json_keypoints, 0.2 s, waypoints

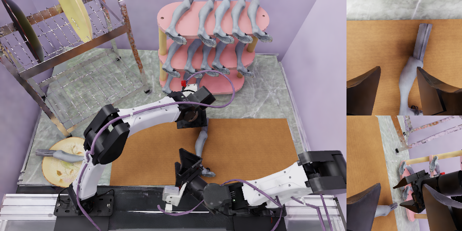R 117 -21 163, 69 72 -11, 32 -16 94, 67. L 296 -83 82, 47 -18 -87, 0 -98 21, 59. Camera -184 19 944, 52 -2 -86, 0 -100 3
{"right": {"points": [34.6, -107.6, 176.4, 103.1, -14.5, 122.3, 130.7, -28.1, 203.6]}, "left": {"points": [240.2, -61.0, 186.2, 296.2, -121.6, 90.6, 295.9, -44.2, 74.1]}}

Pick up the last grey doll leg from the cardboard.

{"right": {"points": [34.6, -107.6, 176.4, 103.2, -14.5, 122.4, 130.7, -28.1, 203.5]}, "left": {"points": [220.9, -79.4, 189.7, 252.8, -134.7, 80.5, 263.1, -55.6, 72.8]}}
